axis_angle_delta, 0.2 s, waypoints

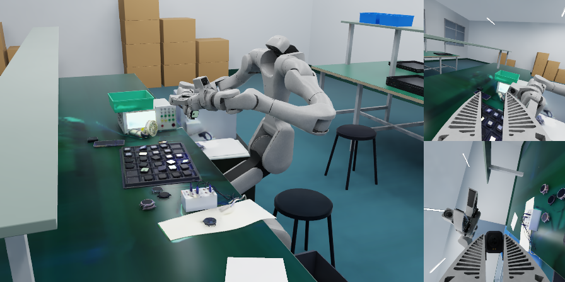R 413 11 275, 17 99 -2, 22 -5 -97, 36. L 477 21 350, 36 -92 -17, -91 -38 15, 46. Camera 953 1751 806, -32 -88 -34, -94 34 0

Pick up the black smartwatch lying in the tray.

right position: -0.7 1.5 -1.6; rotation: -0.82 -0.51 0.27 14.7; gripper: 2.3
left position: 2.2 -0.8 0.1; rotation: 0.53 0.71 0.46 7.7; gripper: 4.6
